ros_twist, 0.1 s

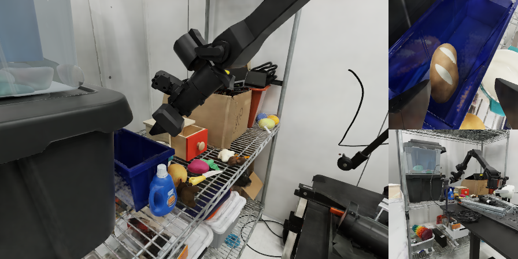R 601 42 191, 64 32 -69, 52 -85 8, 56. Camera 256 324 357, 59 -72 -37, -77 -64 2

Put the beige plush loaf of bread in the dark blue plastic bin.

finished: true
